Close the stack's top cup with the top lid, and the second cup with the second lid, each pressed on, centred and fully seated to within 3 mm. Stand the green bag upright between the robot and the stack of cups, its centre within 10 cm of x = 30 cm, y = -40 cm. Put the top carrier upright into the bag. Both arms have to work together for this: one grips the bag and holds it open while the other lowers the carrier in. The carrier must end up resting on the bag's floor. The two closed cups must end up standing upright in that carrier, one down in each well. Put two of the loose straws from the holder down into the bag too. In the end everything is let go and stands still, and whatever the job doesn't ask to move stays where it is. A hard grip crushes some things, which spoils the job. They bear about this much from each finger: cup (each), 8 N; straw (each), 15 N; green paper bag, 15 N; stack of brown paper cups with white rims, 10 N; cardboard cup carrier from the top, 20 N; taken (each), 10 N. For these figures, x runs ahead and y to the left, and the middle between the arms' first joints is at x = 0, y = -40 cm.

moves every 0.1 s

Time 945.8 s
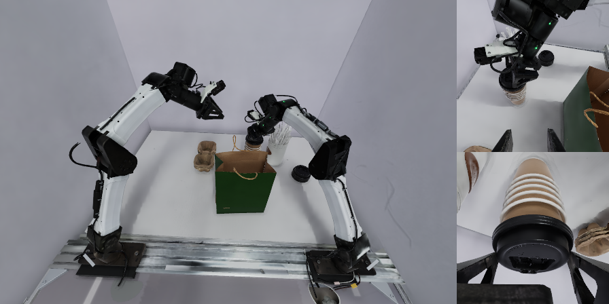C542 R540626419474586544415501447077 L500583391584551516518501402031

R499506502
R500505502
R500504502
R500504502
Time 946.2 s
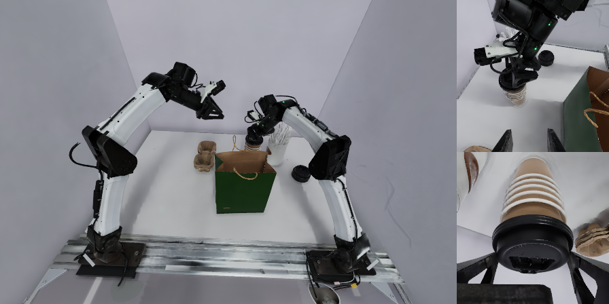C542 R540626419474586544415501447077 L500583391584551516518501402031

R500504501
R500504501
R500504501
R500504501
R500496500500500501500
R501489499501500502500
R501481498503500502500
R501473497504500503500
R502464496506500504500
R503455495507500505500
R503444493509500506500
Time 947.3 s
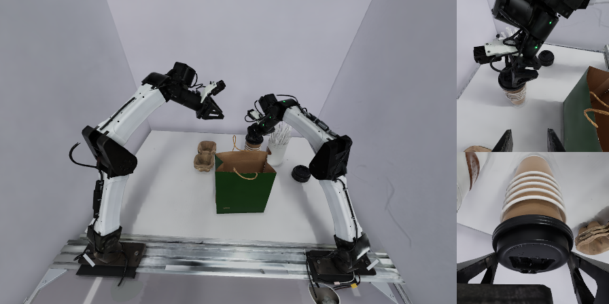C542 R540624419473585545415502447077 L500583391584551516518501402031

R504437492510500507500
R506432489511500508500
R508431486511500508500
R509430482511499509500
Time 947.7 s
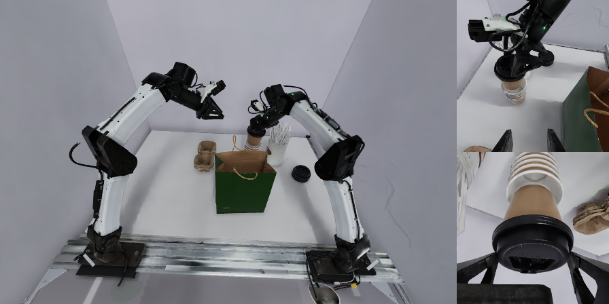C542 R541610418469579553415503447077 L500583391584551516518501402031

R509433479510498509500
R506439467508490509500
R502444457507483509500
R499448448506477509500
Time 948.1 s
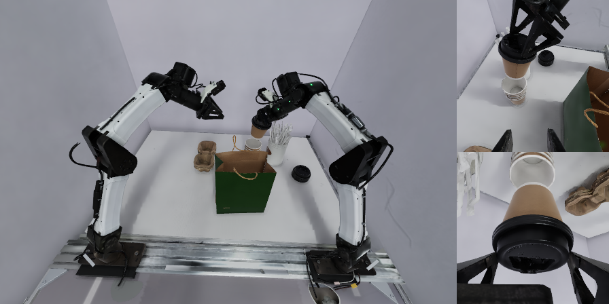C542 R544594410462573556419502442077 L500583391584551516518501402031

R496445445508473510500
R494444444508471511500
R493448443507470510500
R492458443505470509500
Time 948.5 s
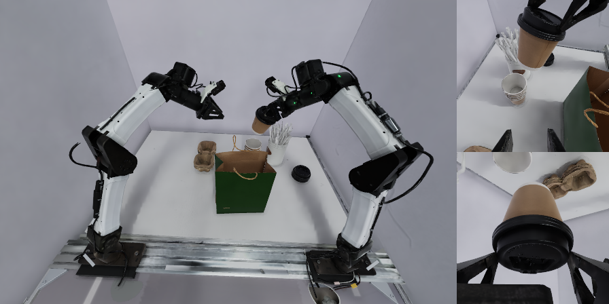C542 R544579397443564552434502425077 L500583391584551516518501402031

R492468442503471507500
R493474451502476506500
R494478448502475505500
R495481445501474504500
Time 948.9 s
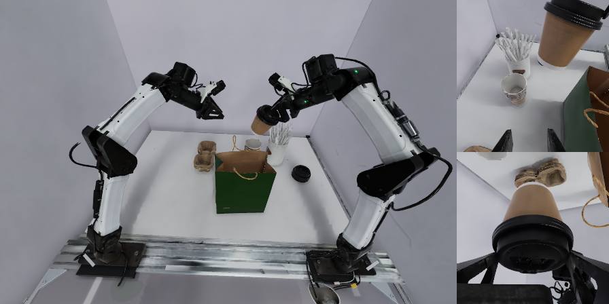C542 R543573386432561540451503413077 L500583391584551516518501402031

R496485454501479503500
R496488449501477502500
R495490445501475502500
R495493441501473502500
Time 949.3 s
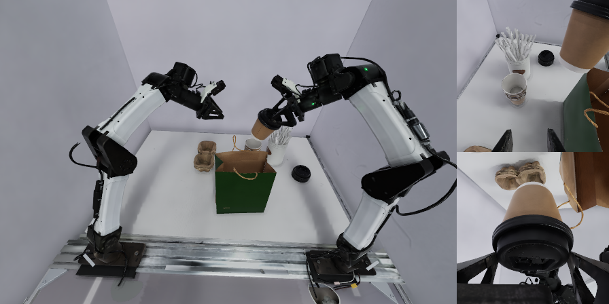C542 R542571376426561529468506405077 L500583391584551516518501402031

R495495442500474502500
R494498446499476501500
R494498458498481502500
R494500463497483502500
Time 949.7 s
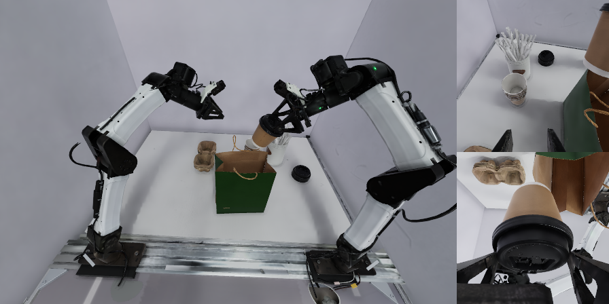C542 R542571366423561517485509402077 L500583391584551516518501402031

R495499467496485502500
R495498467496486502500
R495497467496487502500
R495496470496488503500
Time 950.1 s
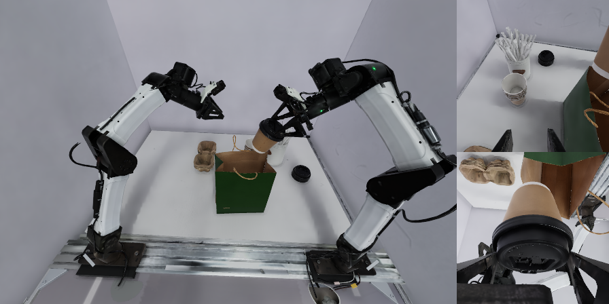C542 R541572362423562511494509401077 L500583391584551516518501402031

R496495471497489503500
R496494472497490503500
R496494471497490503500
R496493473496491503500
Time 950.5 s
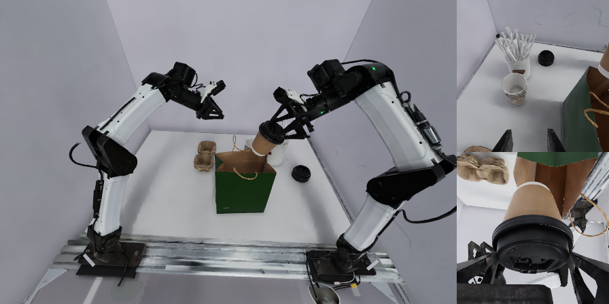C542 R540573360423563507500511401077 L500583391584551516518501402031

R497493476496493504500
R497493479495494504500
R497493481495495504500
R497493482495495504500
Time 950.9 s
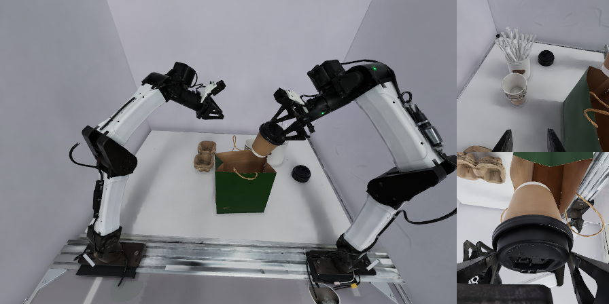C542 R540573358422563505502511401077 L500583391584551516518501402031

R497493482495495504500
R497493484496496503500
R498494488497497503500
R499495493
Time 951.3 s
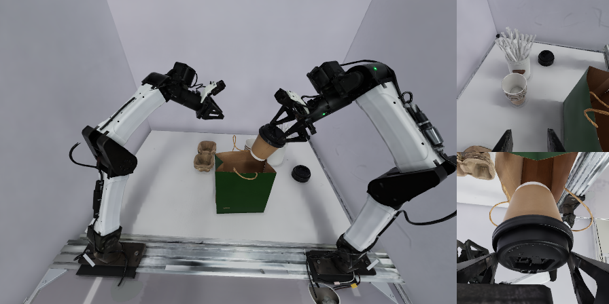C542 R540572354421561500505506400077 L500583391584551516518501402031

R500496497
R501498500
R501499502
R501500503
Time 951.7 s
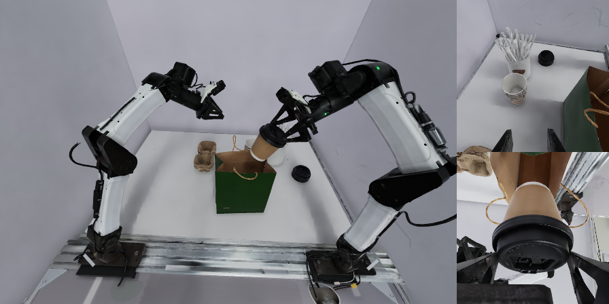C542 R539571353420560499506506400077 L500583391584551516518501402031

R501500503
R500501503
R500501503
R500502503
R500501503
R500502503
R500501503
R500502503
R500502503
R500501502
R500502502
R500502502
R500502502
R496514504499501494500
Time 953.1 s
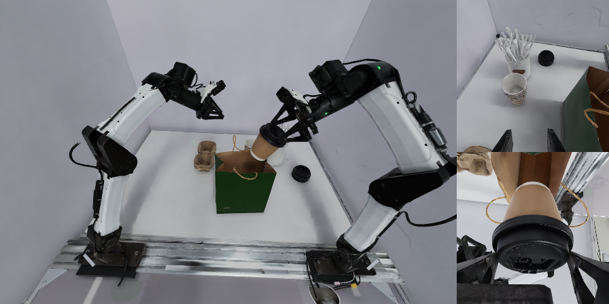C542 R540571353420560499506506400077 L500583391584551516518501402031

R491527506497501489500
R490541510496502483500
R488552513495503478500
R493543511496504482500
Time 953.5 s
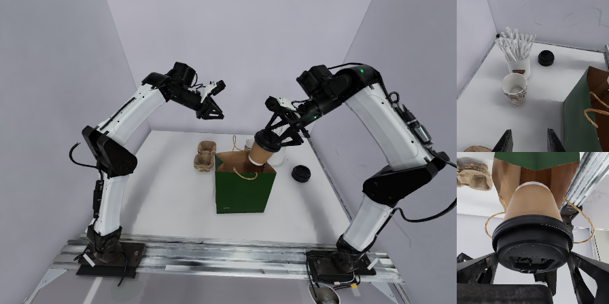C542 R536579355428570498507505400077 L500583391584551516518501402031

R495543510498506479500
R497542509500507477500
R491545508502506475500
R487550509502506475500
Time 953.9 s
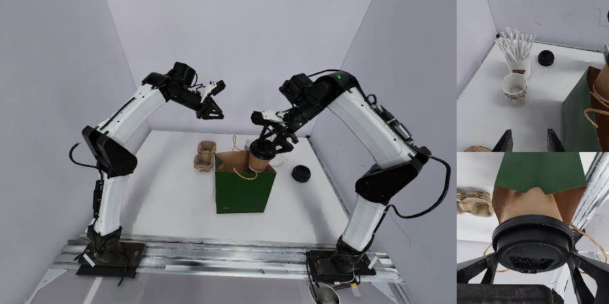C542 R533589357443582500505504400077 L500583391584551516518501402031

R484550509502504478500
R483549509503503482500
R485550508502502486500
R486552508502502490500
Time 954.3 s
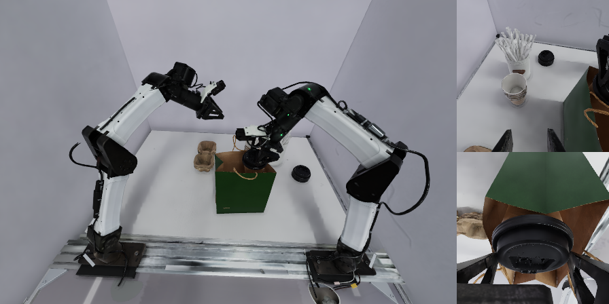C542 R527603357457590501506505400077 L500583391584551516518501402031

R489552507501502493500
R490550507502501495500
R492544504503501498500
R494537502503501500500
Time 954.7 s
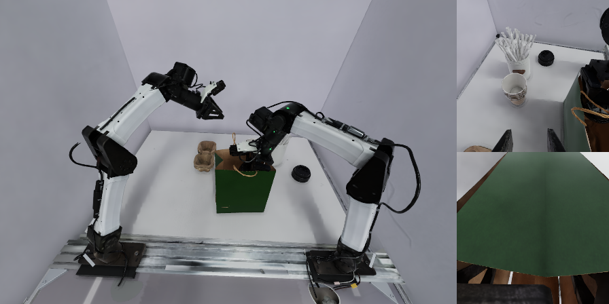C542 R525620358463593499507501400077 L500583391584551516518501402031

R496525501504501501500
R499514498503501501500
R502507496503501501500
R505507493501501500500
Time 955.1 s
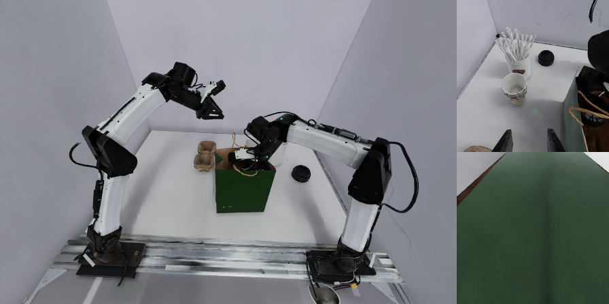C542 R525627358463593499507502400077 L500583391584551516518501402031

R507508491500501498500
R506507491
R506506492500501498500
R507506491499501498500
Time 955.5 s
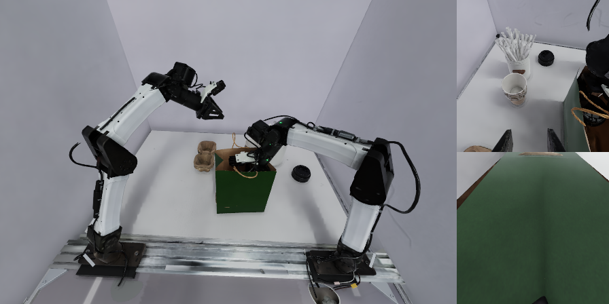C542 R526631357465593498507500400077 L500583391584551516518501402031

R507505491
R508505491499501497500
R507503492
R505500493
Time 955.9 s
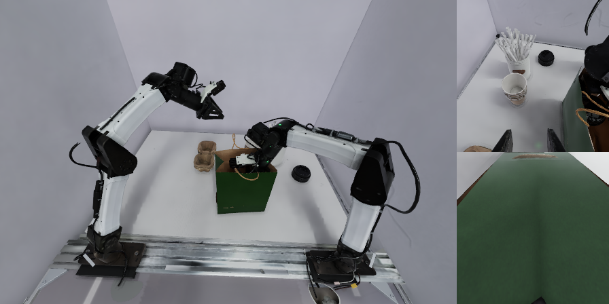C542 R527632357465594497507499400077 L500583391584551516518501402031

R505500493
R505500493
R505500493
R505500493
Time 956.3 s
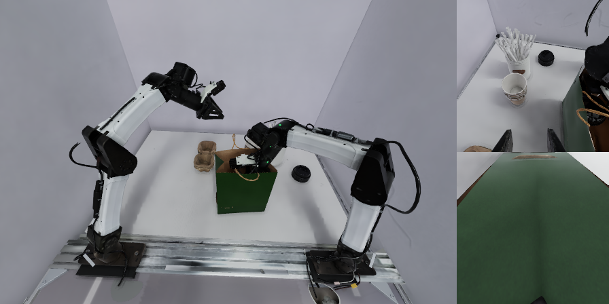C542 R527633356466594497507499400077 L500583391584551516518501402031

R505499494
R504498497
R503498499
R502499499
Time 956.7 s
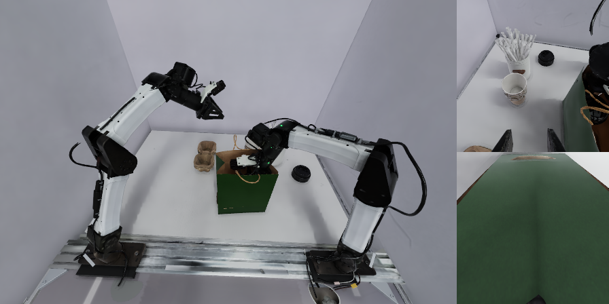C542 R528632355467594498506500400077 L500583391584551516518501402031

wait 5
R501503499
R502506499499500497500
R502510499499500497500
R501513500
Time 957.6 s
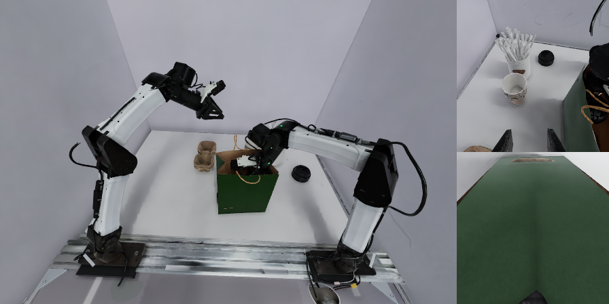C542 R528633355468595497506499400077 L500583391584551516518501402031

R500516500
R499517501
R496515503
R495513504
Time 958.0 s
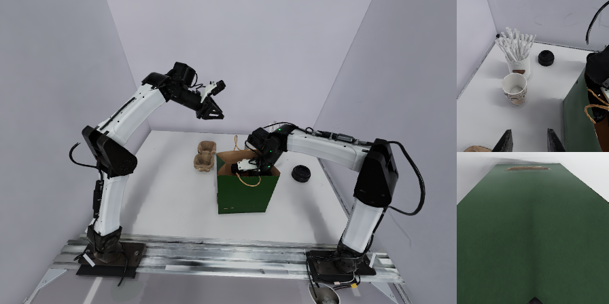C542 R530637354470595496506497400077 L500583391584551516518501402031

R494513505
R494513505
R494511505
R495509504
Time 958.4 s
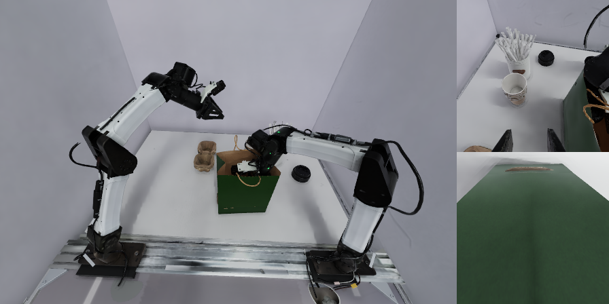C542 R529639354470595496506498400077 L500583391584551516518501402031

R495507504
R495506504
R495505504
R495505504
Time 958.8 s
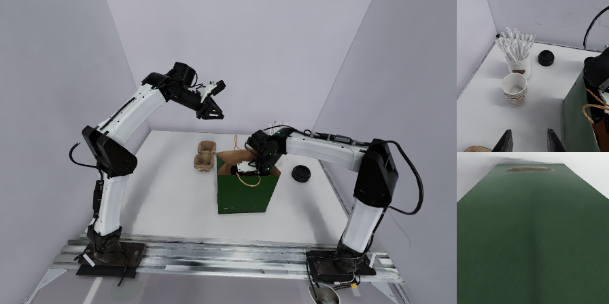C542 R529639354470595497506498400077 L500583391584551516518501402031

R496505503
R496505503
R497505502
R498505501
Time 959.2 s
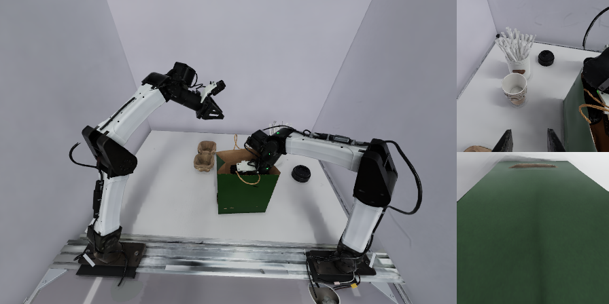C542 R528639355469595497506499400077 L500583391584551516518501402031

R499504500
hold
hold
hold
R500500500500500500506
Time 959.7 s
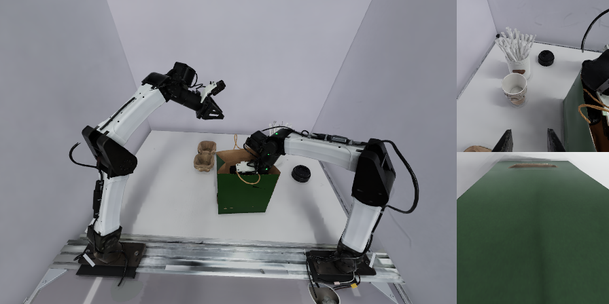C542 R528640355469595497506499400077 L500583391584551516518501402031

R500500500500500500506
R500500500500500500505
hold
hold
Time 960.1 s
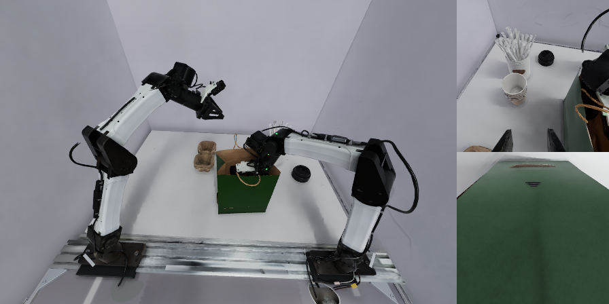C542 R528640355469595497506499400082 L500583391584551516518501402031

hold
hold
hold
hold
hold
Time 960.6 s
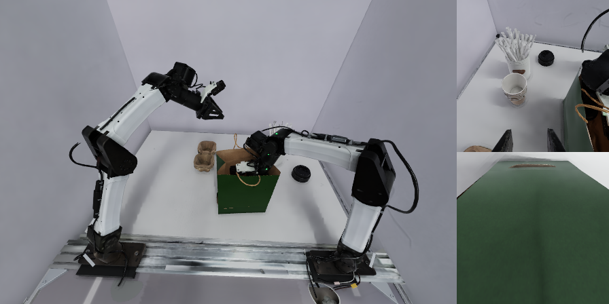C542 R528640355469595497506499400082 L500583391584551516518501402031

R500500500500500500460
R500500500500500500460
R500500500500500500466
R501500500500500500491
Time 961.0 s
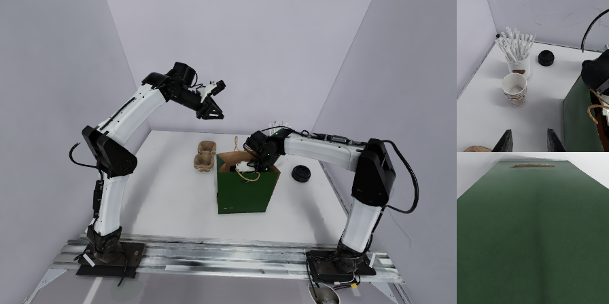C542 R528640355469595497506499400038 L500583391584551516518501402031

R505486501501499492495
R509471503503499484500
R507457503504499486500
R506448500503499492500
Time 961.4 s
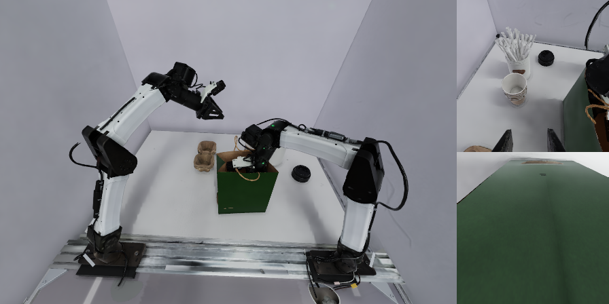C542 R526635357475597500507502400035 L500583391584551516518501402031

R511455494500500495500
R512456493498501500500
R508455494497501505500
R507459493496500507500
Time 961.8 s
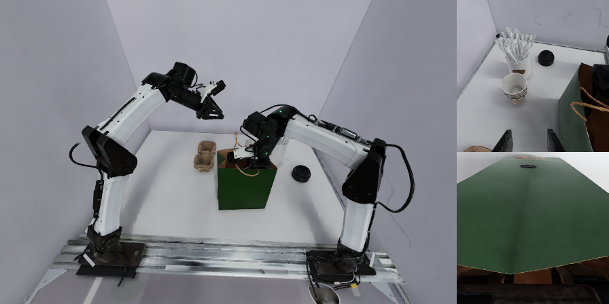C542 R526620357474597502508504400035 L500583391584551516518501402031

R508454493496500511500
R512451495496500515500
R514449495496499516500
R519443496498501520500
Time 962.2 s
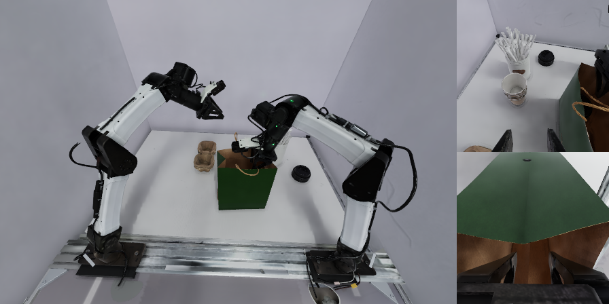C542 R529612358465594498504500400035 L500583391584551516518501402031

R523438496500502522500
R523444494501502521500
R527453498502508518500
R529464502502513515500
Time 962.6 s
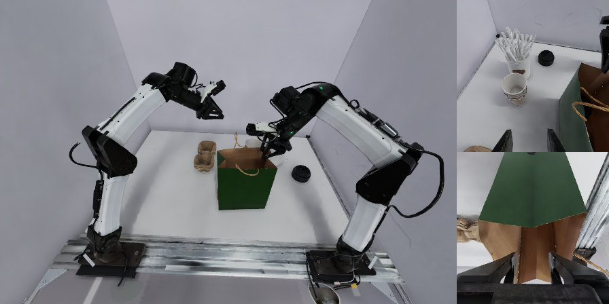C542 R537599360451587503496501400035 L500583391584551516518501402031

R533477507501519512500
R533482513502524511500
R533486518503526510500
R532487520505527510500
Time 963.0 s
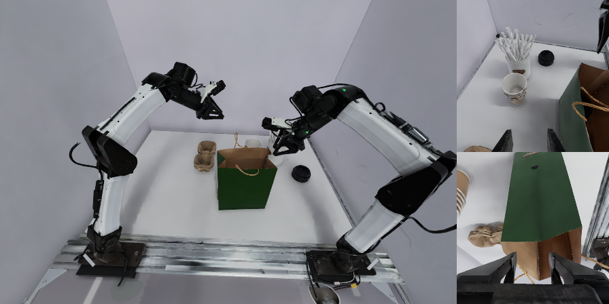C542 R548598363447584513474499403035 L500583391584551516518501402031

R534491523506528509500 L497499495500501500500
R536494526506528508500 L494498491500502499500
R537497528507529506500 L491496486500503499500
R538499531508529505500 L489488482502504498500
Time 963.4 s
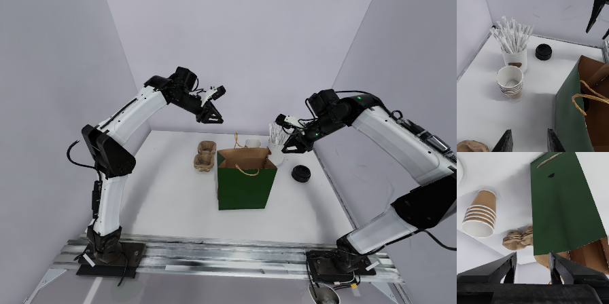C542 R560600368449581528449498414035 L499588390583555513518496402031

R539502531508529505500 L487476481505505496500
R541502531509530505500 L487473479506506495500
R542502531509529504500 L487476479505507496500
R542502530510528504500 L488482479503507497500
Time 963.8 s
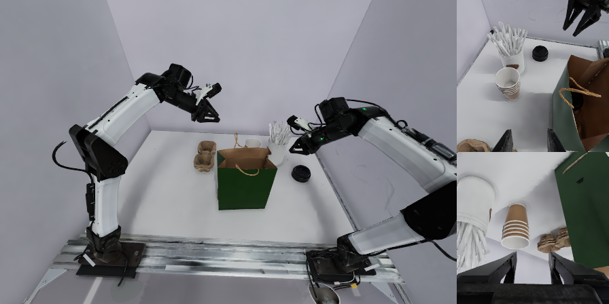C542 R572606374458580542428498431035 L496584386584553512515499401031

R533497525509522503500 L490487483502506497500
R534501523509520502500 L492491486501504498500
R535503521509520502500 L494492488500503498500
R537506520508520501500 L496490490501503498500
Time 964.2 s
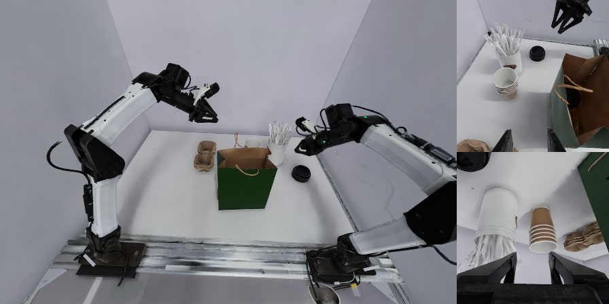C542 R581611379466579551416498446035 L495583384585552511513500401031

R541508519508520501500 L496490491501503498500
R540508519509518501500 L496490491501503498500
R541511518508518500500 L496491492
R532505515508514500500 L497492494
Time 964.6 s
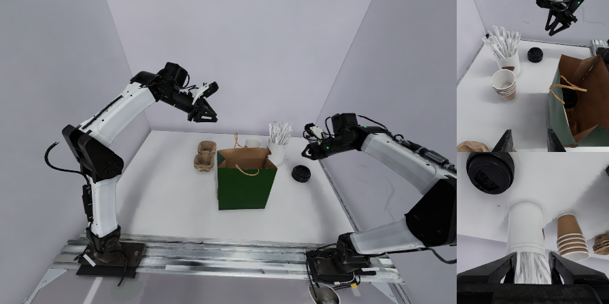C542 R592620381475579556408498462035 L494581383586551509511500401031

R530505517509513499500 L498495496
R531509518509513499500
R536517518507514499500 L500503501
R530511516507512499500 L501504502
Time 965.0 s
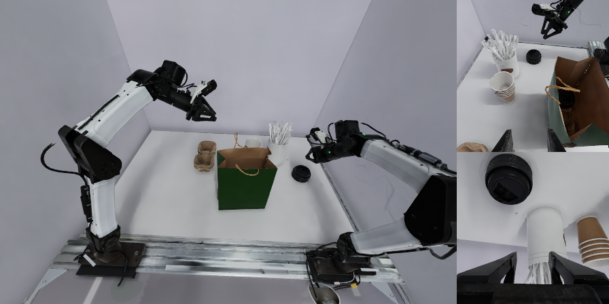C542 R600626384482578560404498473035 L494580381586550509510501400031

R523515520507510499500 L501503502
R517522523507508499500 L501503503
R516529525506507499500 L501503503
R514524522505506499500 L501503502
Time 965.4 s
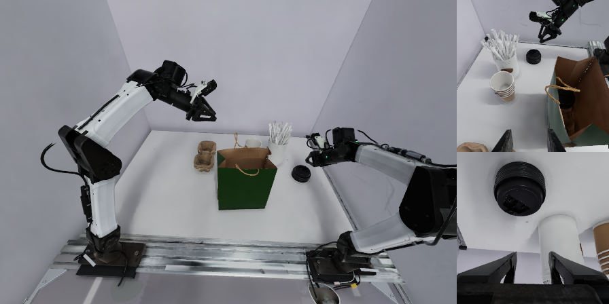C542 R604634387485578561402498478035 L494580381586550509510501400031

R512516522506505499500 L501503502
R509509521508504498500 L501503503
R507508520508503498500 L501503502
R506510516506503498500 L501503502
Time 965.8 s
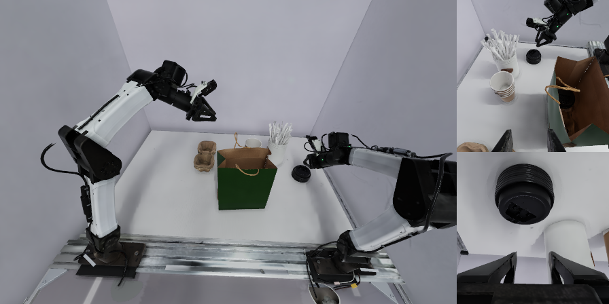C542 R605643391487577562402499481035 L494580381586550509510501400031

R506507515505503499500 L501503502
R506504513505503499500 L501502502
R505502512505502499500 L501502502
R505503511505502499500 L501502502
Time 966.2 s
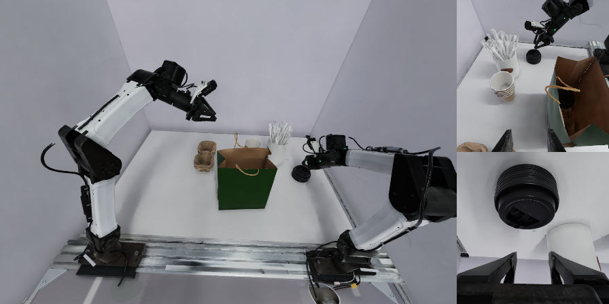C542 R605646393487577563402499481035 L494580381586550509510500400031

R505503510504502499500 L500502502
R504504509504502499500 L500501502
R504501508504502499500
R504499507504502499500
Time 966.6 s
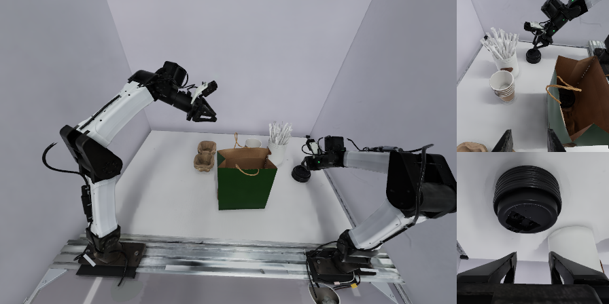C542 R605648394487577563402499482035 L494581382586551508510500400031

R504496506504501499500
R504495506504501499500
R504496505503501498500
R504496505503501499500
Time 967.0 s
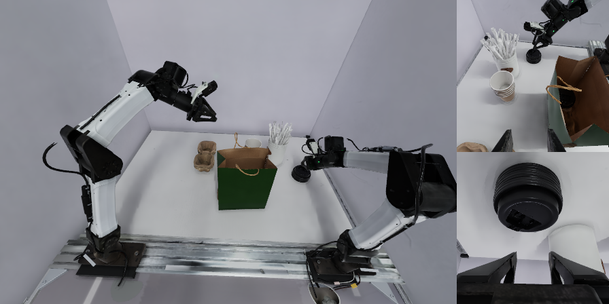C542 R606648394488576564402499482035 L494581382586550509510500400031

R504497504503501499500
R503497503
R502499501
R502499501
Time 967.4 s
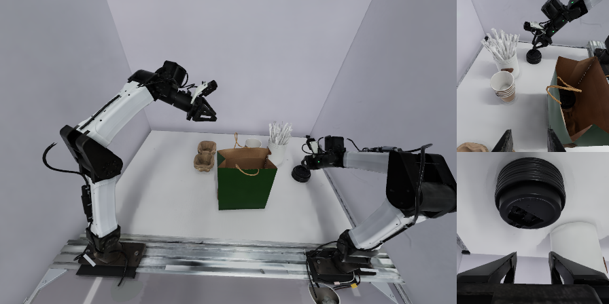C542 R606648395488574566402500482035 L494580382586550509510500400031

hold
hold
R500506500500500500540
R500513500500500500540
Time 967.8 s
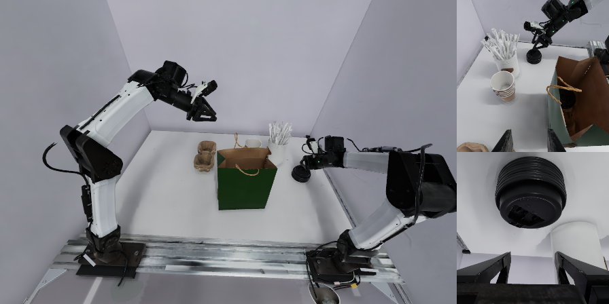C542 R606648395489574566402500483061 L494580382586550509510500400031

R500520500500500500539
R500524500499500500514
R500516501500500500508
R500511503
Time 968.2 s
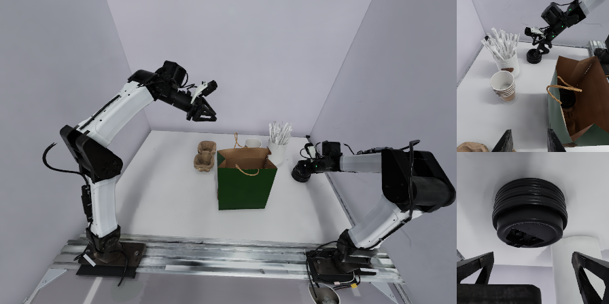C542 R606655394489576564402500483087 L494580382586550509510500401031

R500508504
R500510503
R500510501
R500509501
